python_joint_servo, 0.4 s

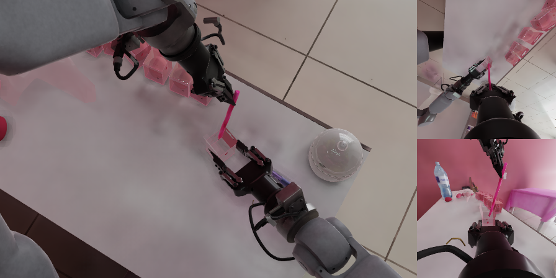R joints 2 42 -65 114 61 -6 1, 416 123 34, 32 87 -37, 94 -34 0, 42. L joints 86 61 -41 -102 71 -21 -48, 456 126 185, 8 -50 -86, 87 47 -19, 7. Camera 112 -31 1112, 27 16 -95, 51 -86 0
right.servo_j([0.028, 0.741, -1.141, 1.985, 1.065, -0.109, 0.025])
right.gripper.move(0.042)
left.servo_j([1.508, 1.073, -0.722, -1.775, 1.235, -0.362, -0.831])
left.gripper.move(0.007)

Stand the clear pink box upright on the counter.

right.servo_j([0.028, 0.741, -1.141, 1.984, 1.065, -0.108, 0.025])
right.gripper.move(0.039)
left.servo_j([1.551, 1.066, -0.702, -1.826, 1.181, -0.350, -0.727])
left.gripper.move(0.000)
